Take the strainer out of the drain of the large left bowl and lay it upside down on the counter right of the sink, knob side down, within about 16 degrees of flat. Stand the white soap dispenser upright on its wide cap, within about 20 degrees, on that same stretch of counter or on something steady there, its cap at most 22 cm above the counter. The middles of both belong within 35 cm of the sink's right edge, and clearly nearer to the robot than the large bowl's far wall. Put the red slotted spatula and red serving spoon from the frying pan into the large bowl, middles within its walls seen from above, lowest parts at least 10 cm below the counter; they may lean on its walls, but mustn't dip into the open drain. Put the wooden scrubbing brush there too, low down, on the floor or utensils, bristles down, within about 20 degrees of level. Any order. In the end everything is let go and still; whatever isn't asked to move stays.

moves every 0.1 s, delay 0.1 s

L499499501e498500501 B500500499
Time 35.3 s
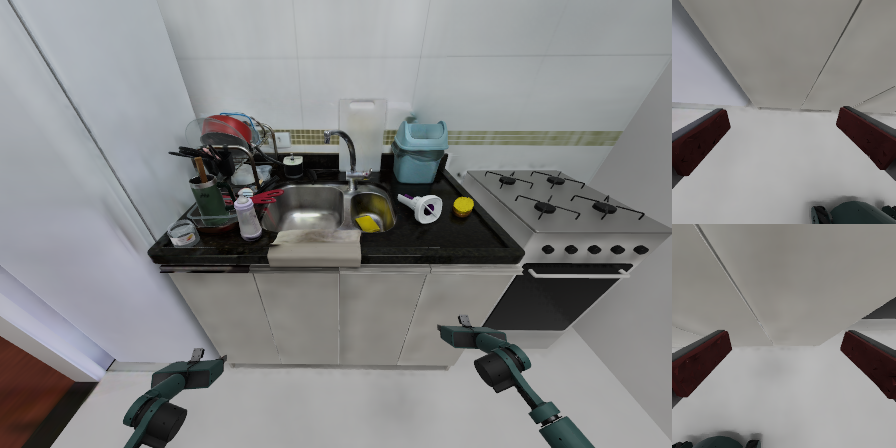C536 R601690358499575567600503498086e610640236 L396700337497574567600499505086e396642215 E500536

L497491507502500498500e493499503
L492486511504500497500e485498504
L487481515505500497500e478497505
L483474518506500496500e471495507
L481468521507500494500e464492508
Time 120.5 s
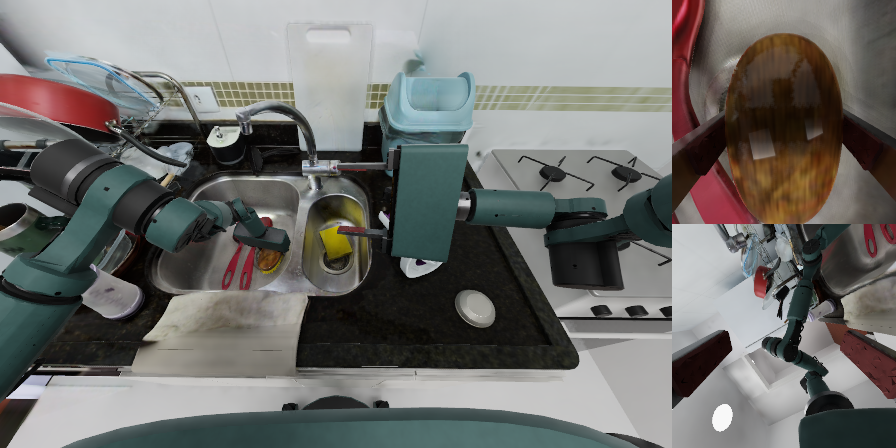C552 R500559309402512518501586449085e562486262 L444672355503598518598501480071e449548292 E500552

L500501500499500501512
L500500500500500500507
hold
hold
hold
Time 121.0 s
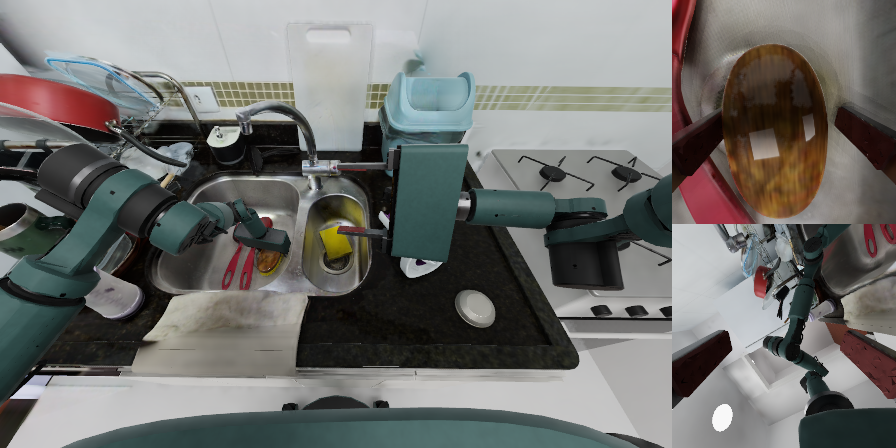C552 R500559309402512518501586449085e562486262 L444673355503598517598501480083e449549292 E500552

L500494499
L500488499
L500491500
L500491500
L500487500
L500490501
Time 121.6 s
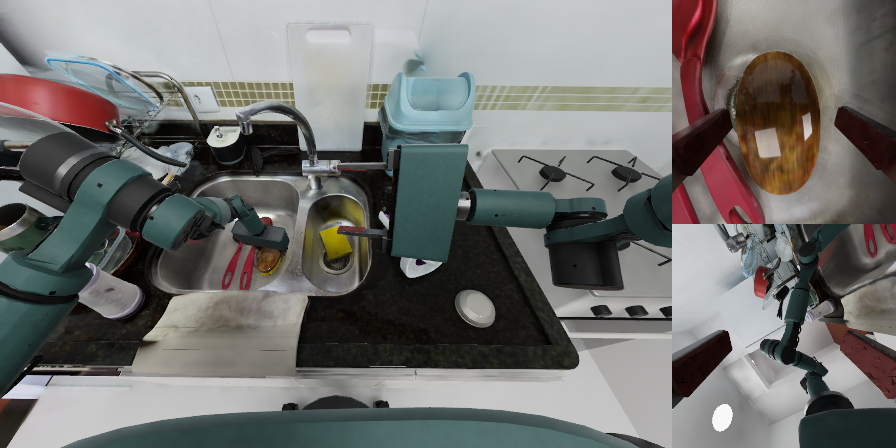C552 R500559309402512518501586449085e562486262 L444668355502598517598501480083e450545291 E500552

L500490500
L500488499
L500491500
L500496501
hold
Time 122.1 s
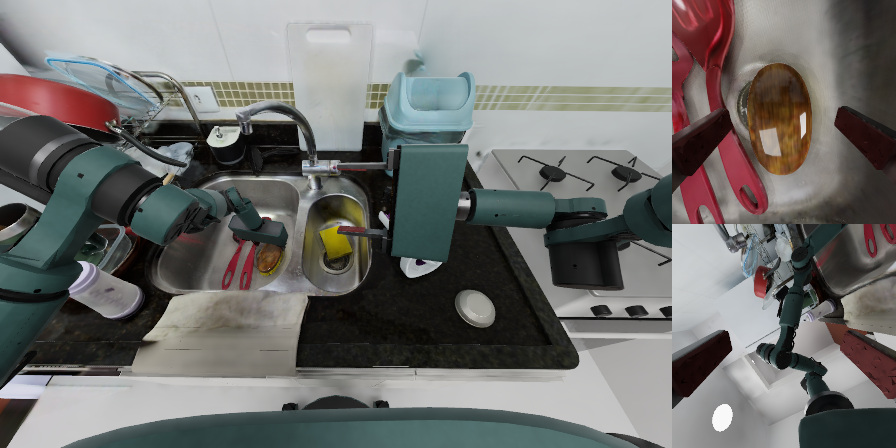C552 R500559309402512518501586449085e562486262 L443663355503598518598501480083e450540290 E500552

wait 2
L498496500501499500500e499495500
L490484501502496500500e496483499
L482468502503493501500e492468497
L478455500504491501500e488454493
L479446493505491500500e485444486
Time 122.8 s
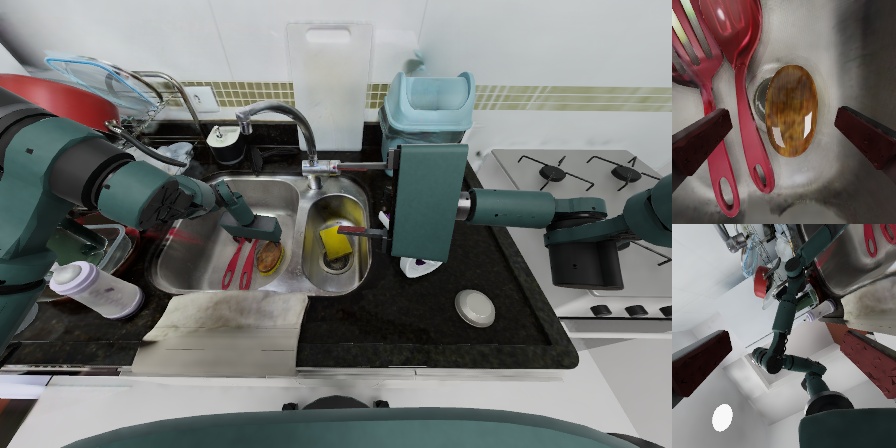C552 R500559309402512518501586449085e562486262 L438654354500598520599502488083e448531288 E500552

L482440486505491499500e483438478
L488438478505493499500e482437470
L494441471505495499500e481439462
L499446467506497498500e481445457
L502453466506500498500e483453455
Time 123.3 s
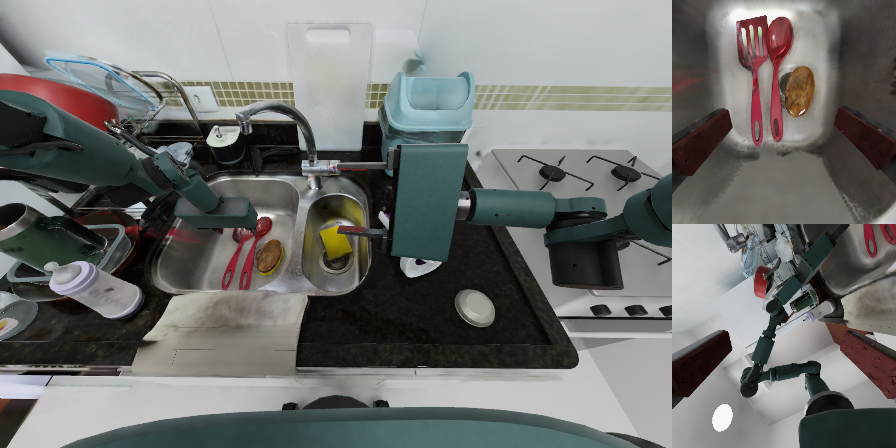C552 R500559309402512518501586449085e562486262 L431624342498596528600502502083e439500274 E500552

L504462468505501499500e485464459
L504473475503501500500e488475467
L502484485e493486480
L500494495e498495492
hold
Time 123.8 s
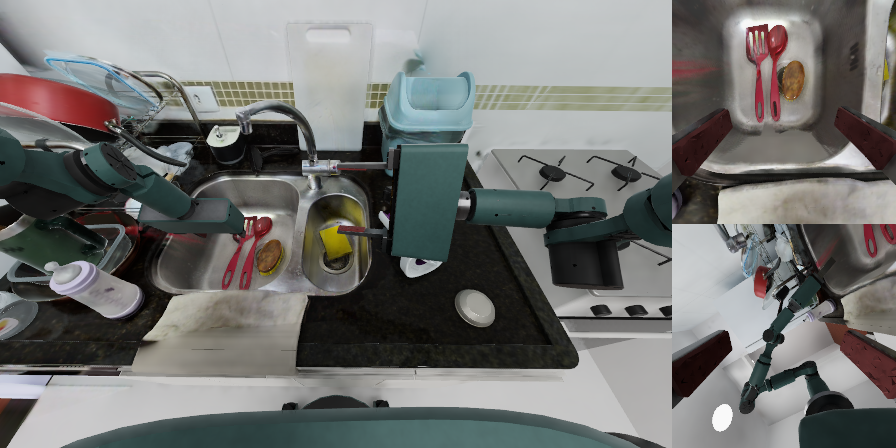C552 R500559309402512518501586449085e562486262 L433609329499594534600501501083e434484257 E500552

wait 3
R501501502e500501502
R504503509502499498500e499505506
R508507519506497496500e497509511
R512511526508495494500e496514517
R516515529509493491500e495517520
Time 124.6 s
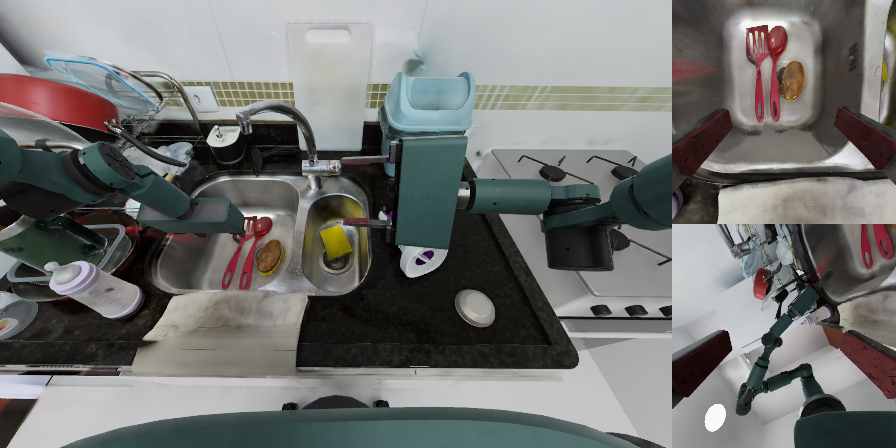C552 R503560315402514516506589455085e562489266 L433609329499594534600501501083e434484257 E500552

R519520530510490488500e495521522
R523526529510487485500e494525525
R526532526509485482500e494528525
R529536522508483479500e495529524
R532538517507481477500e495531523
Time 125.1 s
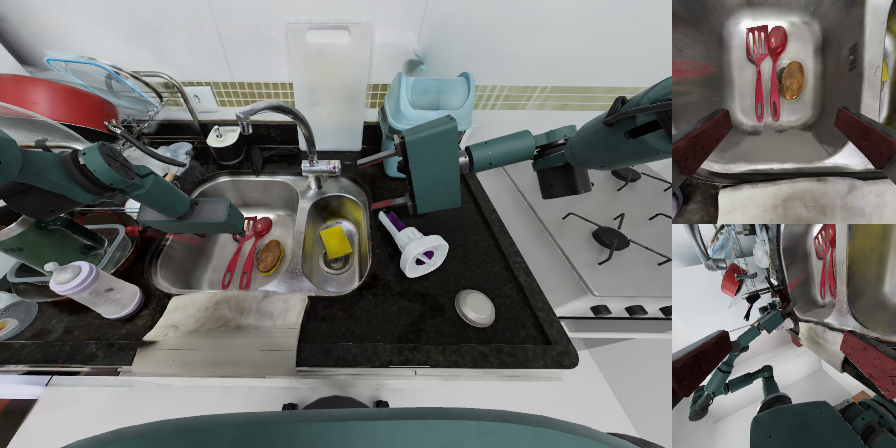C552 R515574331408539498539590478085e558501278 L433609328499594534600501501083e434484257 E500552

R534540511505480476500e495532521
R535541507503479475500e496532519
R536538504501479474500e497531517
R535534501500480475500e497529514
R533529499499482477500e497527511
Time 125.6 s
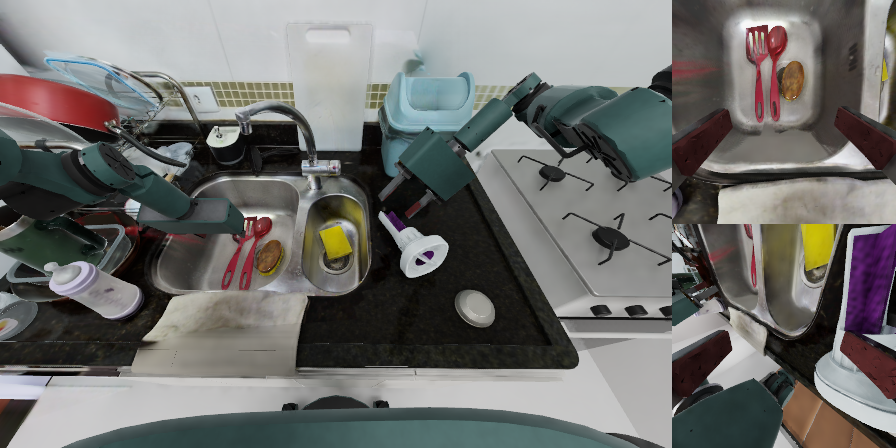C552 R533594336442577473578562508085e556518288 L433609328499594534600501501083e434484257 E500552

R529524499498484479500e498524509
R524518499498487483500e499519507
R518512499499490488500e499513504
R510507499499494493500e499508502
R503502500500498497500e499503501
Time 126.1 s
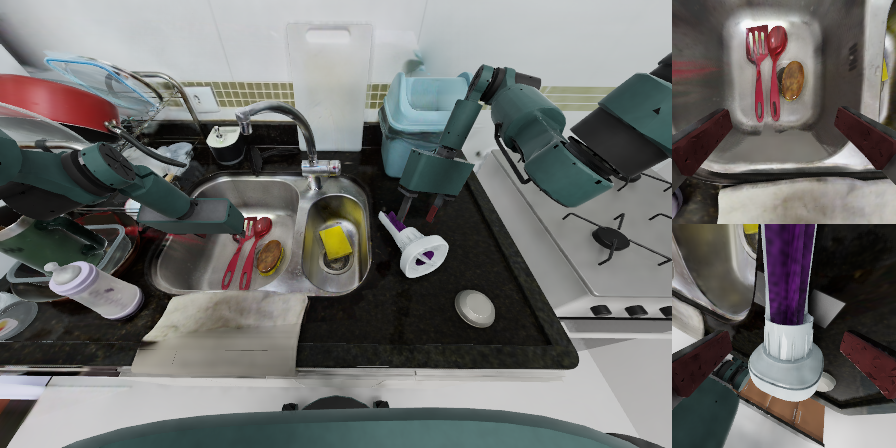C552 R546604336477589461589535528085e555528292 L433609328499594534600501501083e434484257 E500552

hold
hold
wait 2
R500503496499501500500
R500505493
R500506493499502501500
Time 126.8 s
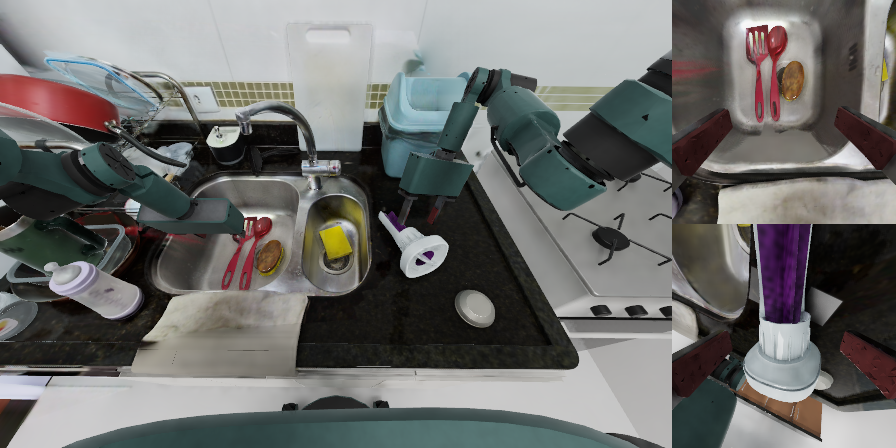C552 R547606335479589460590534528085e554529292 L433609328499594534600501501083e434484257 E500552

R500506492
R499508493
R497510495
R496511495
R496511495
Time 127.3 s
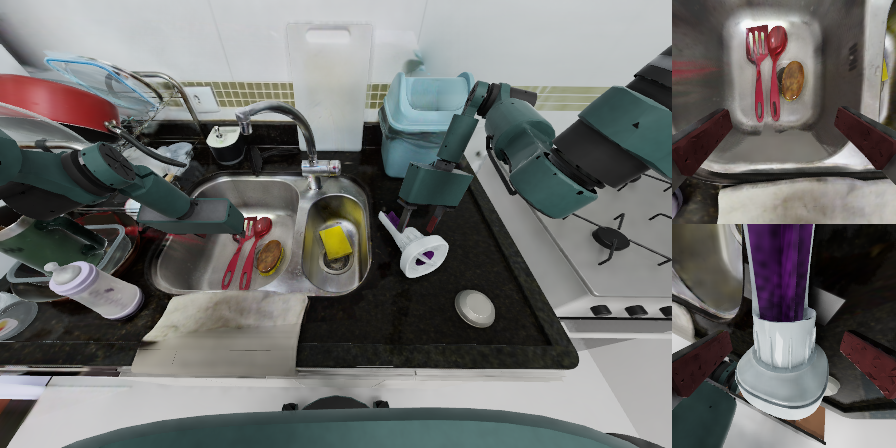C552 R546610332478589460590534527085e551529290 L433609328499594534600501501083e434484257 E500552

R497511495
R497511495
R497511495
R497511495
R497507496
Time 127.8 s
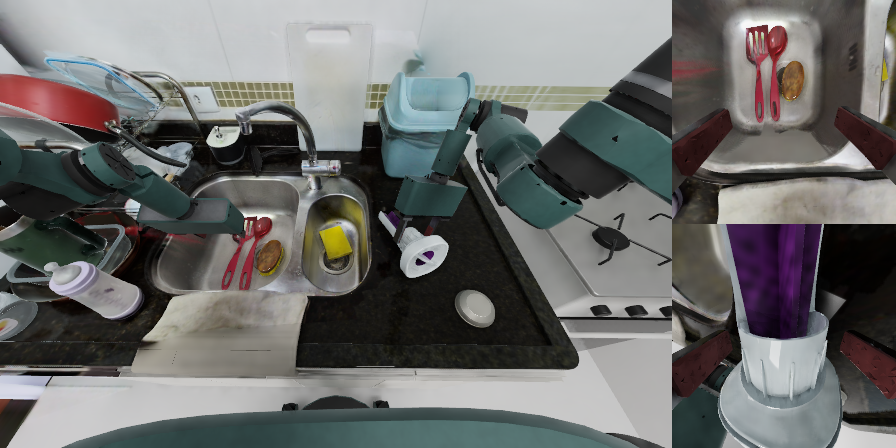C552 R545616329478589460590534527085e548531288 L433609328499594534600501501083e434484257 E500552

R498504498
R500502499500501500460
R500500500499501500460
R500500500500500500460
R500500500500499500460
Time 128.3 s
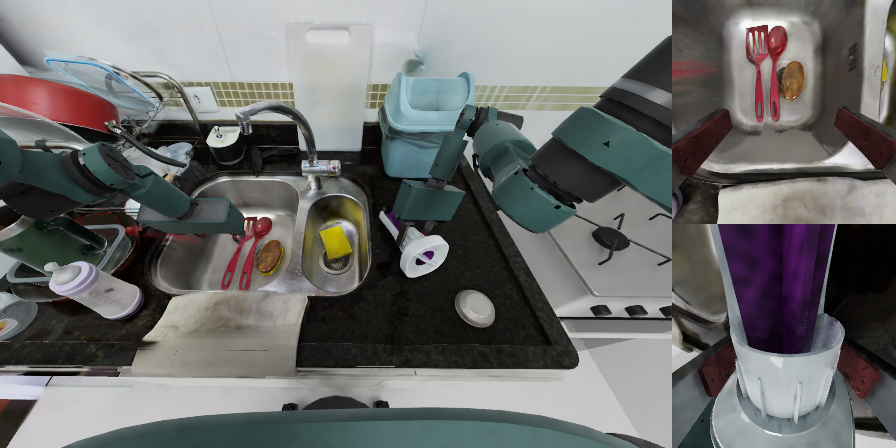C552 R544618328478589460590534526060e547532288 L433609328499594534600501501083e434484257 E500552

R499500500500500500460
R500500500500500500460
R500495500
R500491500
R500489500
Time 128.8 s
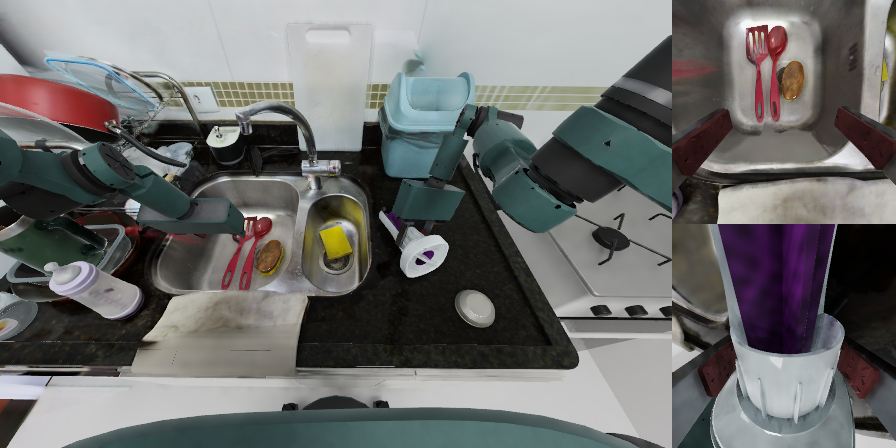C552 R544617328478589460590535526060e547532288 L433609328499594534600501501083e434484257 E500552

R500488500
R500489500
R500489500
R500489500
R500489500
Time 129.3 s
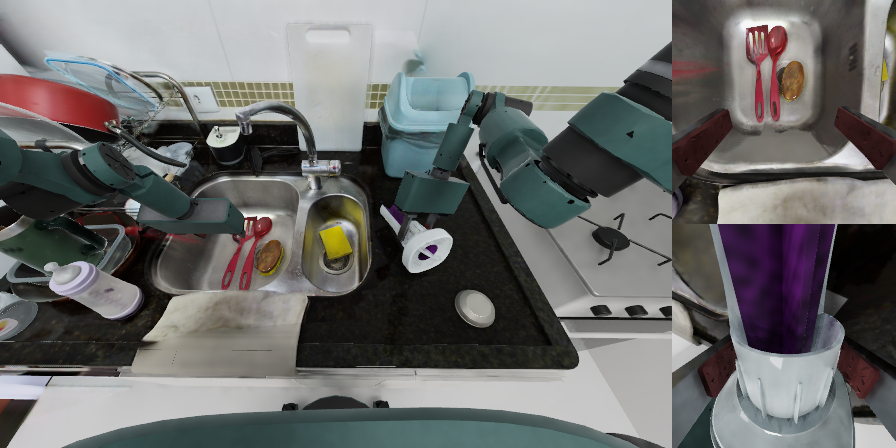C552 R544611328478589460590535526060e547529287 L433609328499594534600501501083e434484257 E500552

R500489500
R500489500
R500494500
R500498500
hold
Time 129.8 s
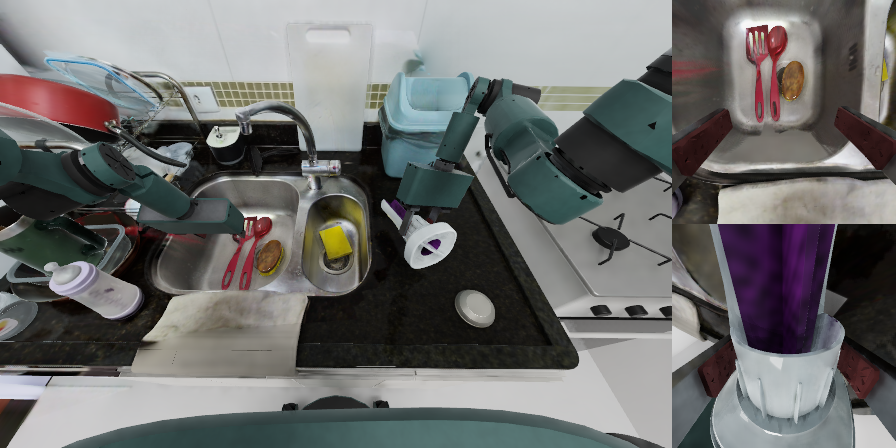C552 R544606328478589460590535526060e548527287 L433609328499594534600501501083e434484257 E500552

hold
R501501500500500501490e502500501
R504502499499500506490e509498506
R508504498497501512490e518497512
R511506498497501516490e526496516
R512506497498502521490e533495518
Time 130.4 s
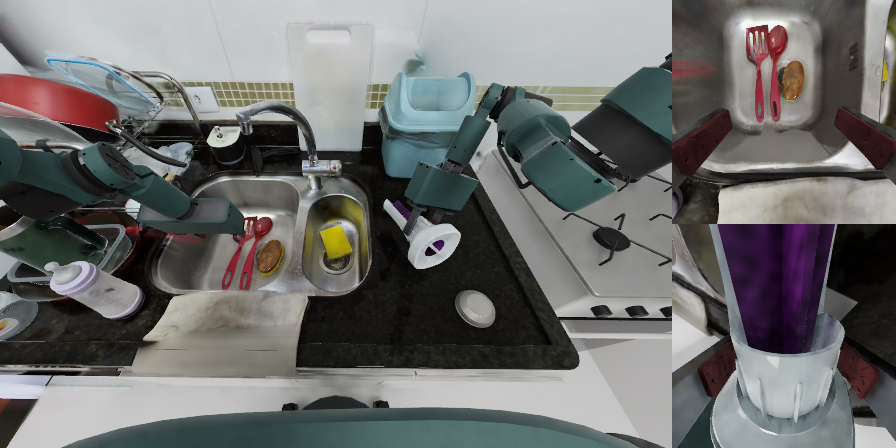C552 R547607328467584458585546526060e554526290 L433609328499594534600501501083e434484257 E500552

R512504496500503525490e540495519
R511501497502504527490e546495518
R509497499504505528490e550496517
R508492501507506529490e553497514
R507488503509507529490e554498510
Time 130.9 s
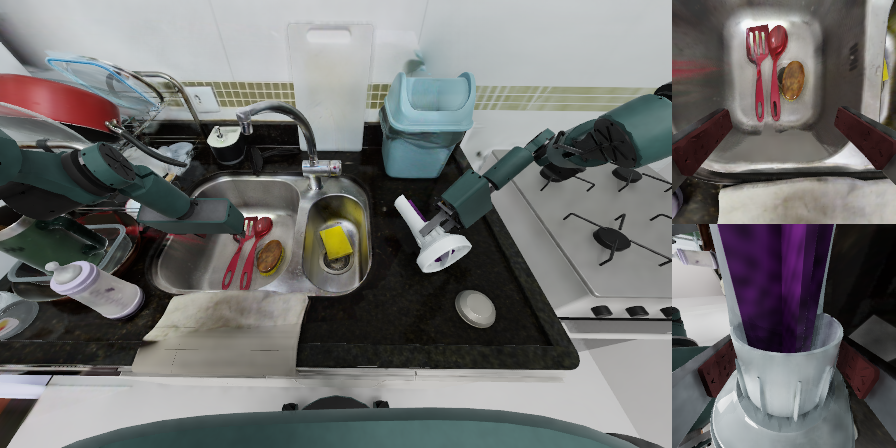C552 R552608326428559463553581525061e576523300 L433609328499594534600501501083e434484257 E500552

R507484505511508526490e552498506
R507482507512509523490e548498502
R507481508512508520490e543500500
R507483507510507516490e536501498
R506486506508506512490e527501498
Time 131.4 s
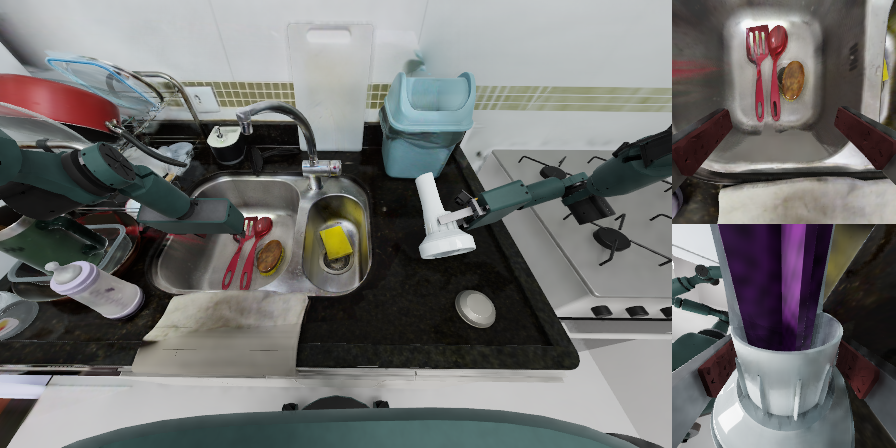C552 R555599329405526483518590539061e601522303 L433609328499594534600501501083e434484257 E500552

R504491504505504507490e516500498
R502497501501502502490e506500499
hold
hold
hold
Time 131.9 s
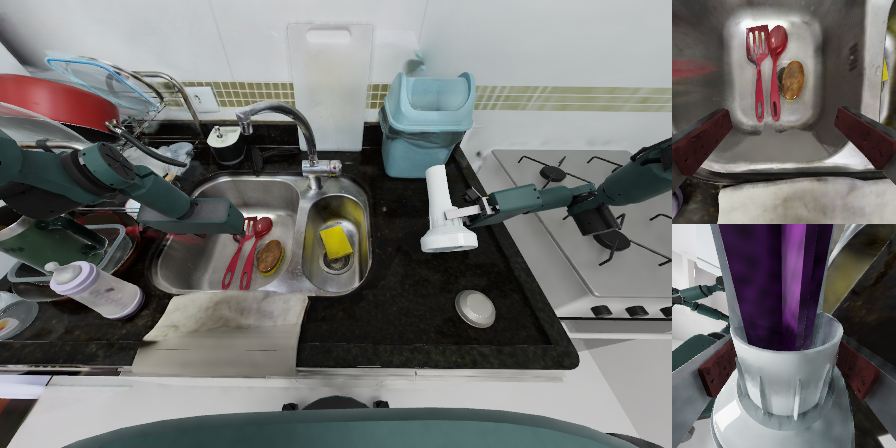C552 R557596330402518489512590543061e608523302 L433609328499594534600501501083e434484257 E500552

hold
R500501500501499501490e502501500
R500503498505499502490e509503500
R501506496509499503490e517504498
R502508494513498504490e525507497
R504508494518497504490e532508495
R506507496522497505490e537510493
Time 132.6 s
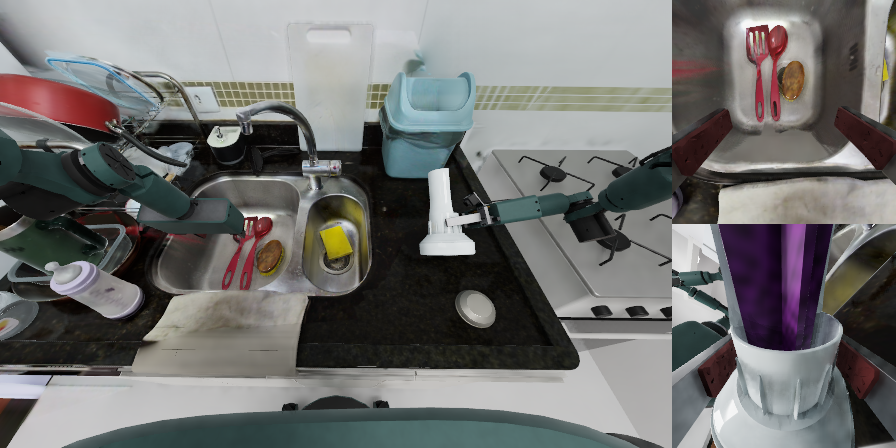C552 R557598329402516489507583555061e614524302 L433609328499594534600501501083e434484257 E500552

R507506497525498505490e539511490
R510506500527499504490e540510487
R514504503529499502490e540510484
R516504505530500501490e538509482
R518502507529501500490e535508481
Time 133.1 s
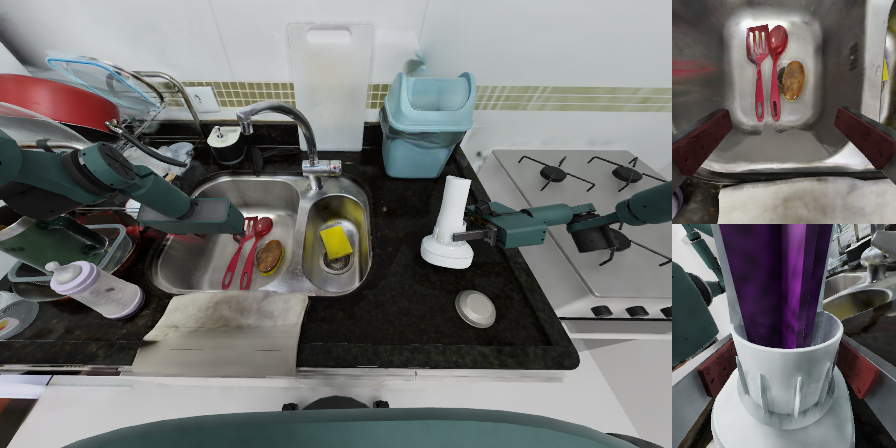C552 R562602328401513491497542591061e637530296 L433609328499594534600501501083e434484257 E500552

R519502509526502498490e530506481
R518502508523501498490e524505483
R515501507517501498490e518505487
R510501505509501498490e511502492
R505501502504500499490e504501497
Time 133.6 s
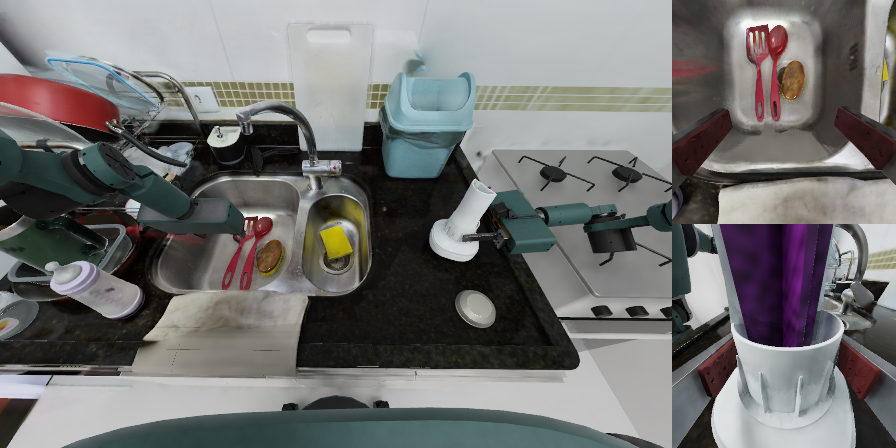C552 R570603331401517499499502600061e650533288 L433609328499594534600501501083e434484257 E500552

hold
hold
hold
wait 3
R500502500
R500505500
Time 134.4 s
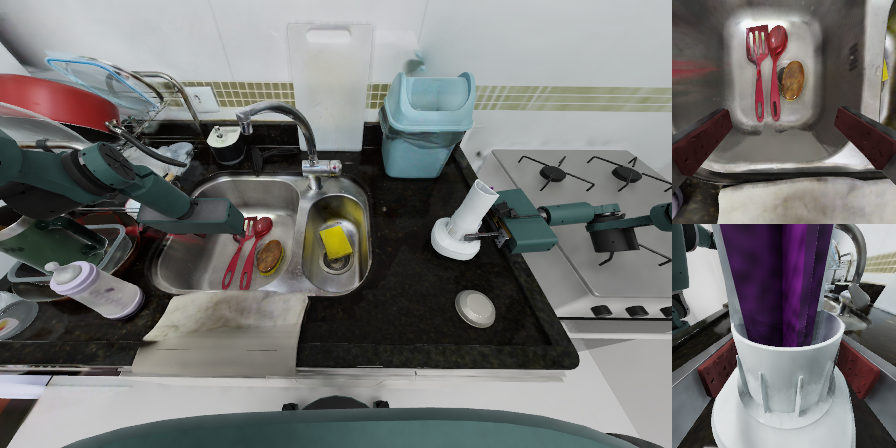C552 R571603332402517499499500600061e651533288 L433609328499594534600501501083e434484257 E500552

R500506500
R500506500500501501490
R501506501e505509499
R501506500e505510498
R501506500
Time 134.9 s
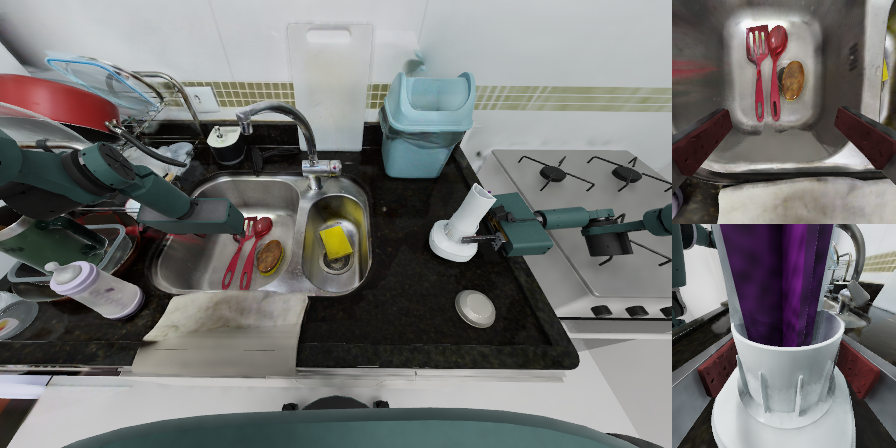C552 R571606332401516500500499600061e652536288 L433609328499594534600501501083e434484257 E500552

R501506500
R500504500500500501526
R500501500500500501526
R500500500500500500518
hold
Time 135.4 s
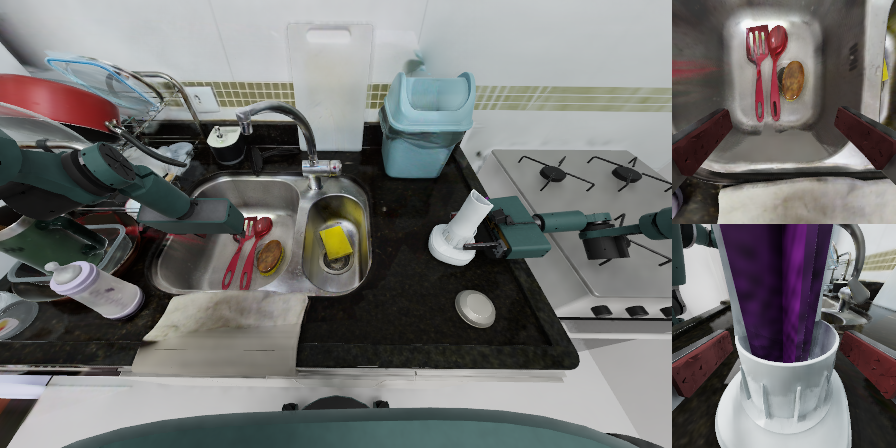C552 R572608332401515500500500600085e652538288 L433609328499594534600501501083e434484257 E500552

hold
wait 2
R504496500
R508493500
R510492500
R510492500e509499491
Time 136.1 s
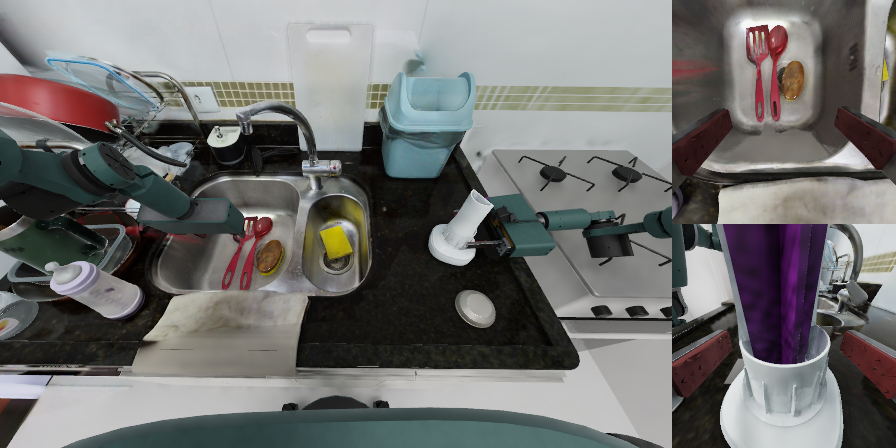C552 R573606332401515500500500600085e653537287 L433609328499594534600501501083e434484257 E500552

R510492500e510500490
R511492500
R510492500
R510491500
R510492500
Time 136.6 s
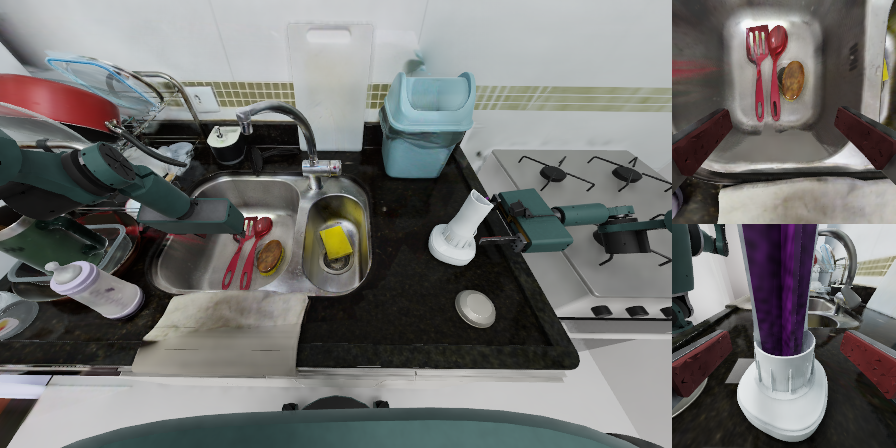C552 R579602332401515500500500600085e657536283 L433609328499594534600501501083e434484257 E500552

R510492500
R510492500
R510492500
R506495500
hold
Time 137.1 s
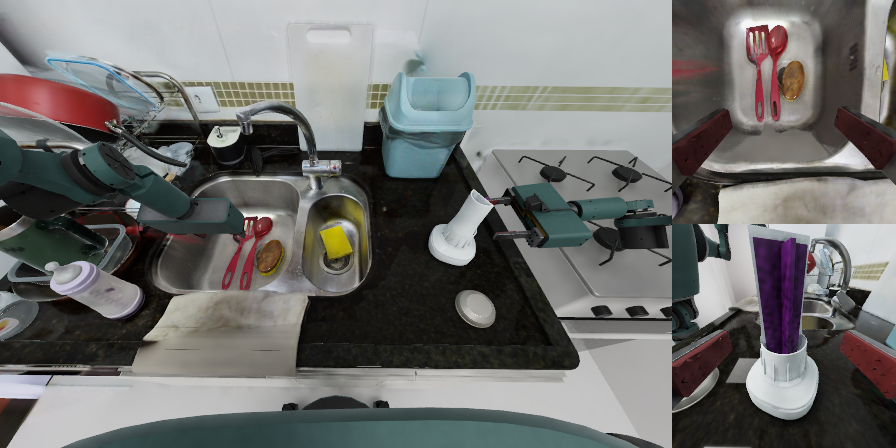C552 R584597332401515500500499600085e658534281 L433609328499594534600501501083e434484257 E500552

hold
hold
hold
hold
hold
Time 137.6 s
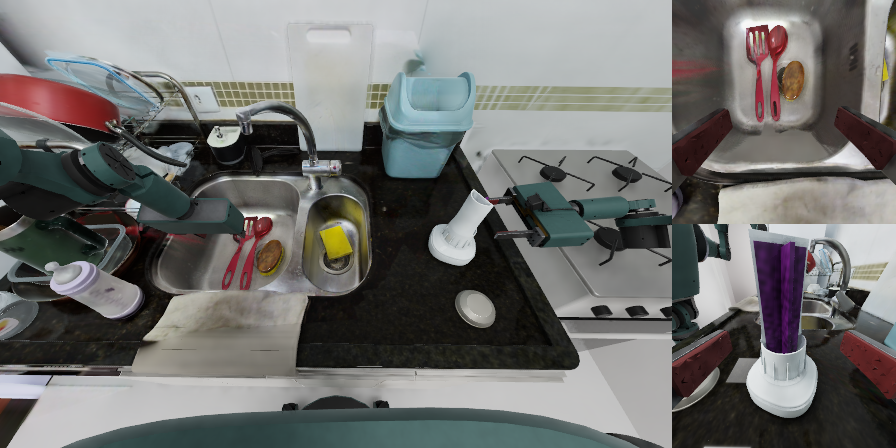C552 R584597332401515500500499600085e658534281 L433609328499594534600501501083e434484257 E500552

hold
hold
hold
hold
hold
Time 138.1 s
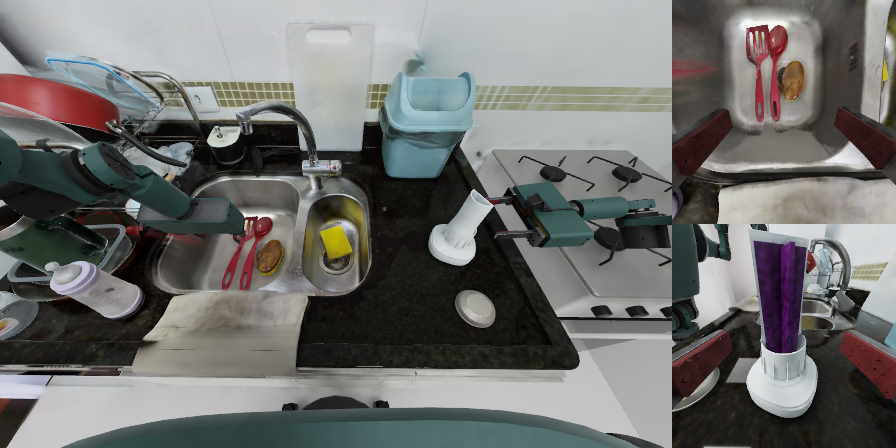C552 R584597332401515500500499600085e658534281 L433609328499594534600501501082e434484257 E500552

hold
hold
hold
hold
hold
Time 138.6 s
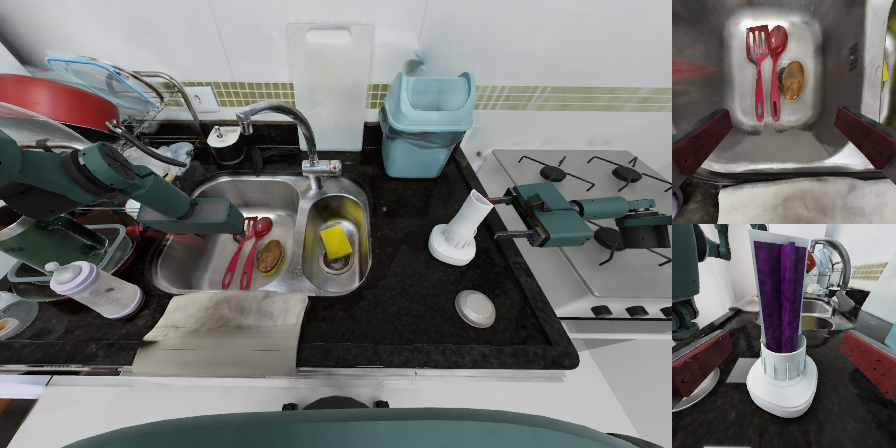C552 R584597332401515500500499600085e658534281 L433609328499594534600501501082e434484257 E500552

done
